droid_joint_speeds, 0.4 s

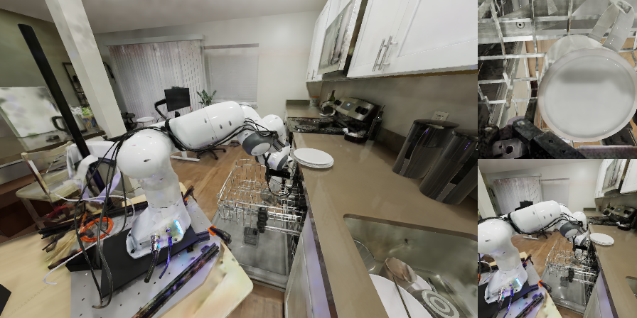R joints -24 72 32 -82 -36 157 -19, 738 81 -228, 22 23 -95, -61 79 5, 84. Camera -41 -497 405, 54 72 -45, 80 -60 0

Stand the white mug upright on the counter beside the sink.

[-0.03, -0.02, -0.02, -0.08, -0.01, 0.06, 0.00, 0.00]
